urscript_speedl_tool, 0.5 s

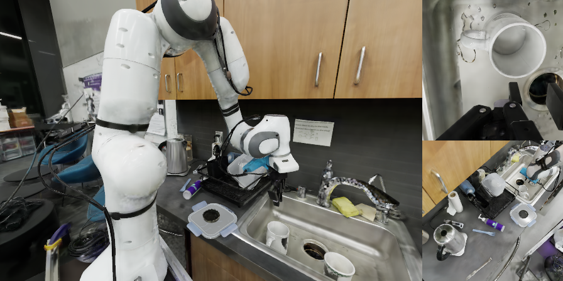R 258 394 592, 12 99 6, 63 -12 77, 30. Camera 638, 0 24 97, 100 1 0

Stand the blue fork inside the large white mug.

speedl(in_tool([0.093, 0.015, -0.057, -0.02, 0.04, -0.31]), a=5)
rq_move(169)
